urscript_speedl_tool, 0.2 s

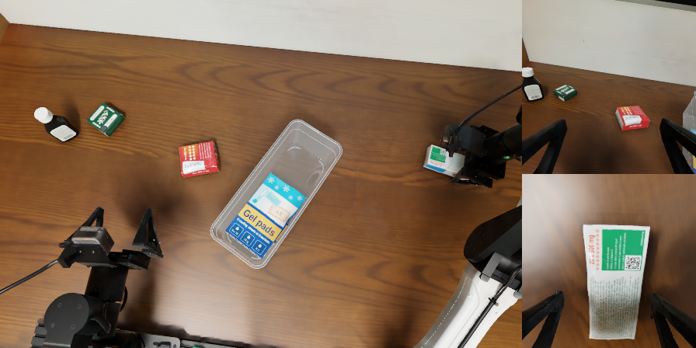R 451 727 263, -17 98 4, 36 3 93, 81. L -249 585 118, 6 12 99, 99 -11 -4, 89. Camera 761, -1 95 31, 100 1 0

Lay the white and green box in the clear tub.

speedl(in_tool([-0.004, 0.006, 0.032, -0.03, 0.00, 0.00]), a=5) # right
rq_move(21) # right
speedl(in_tool([0.000, 0.000, 0.000, 0.00, 0.00, 0.00]), a=5) # left
rq_move(0) # left
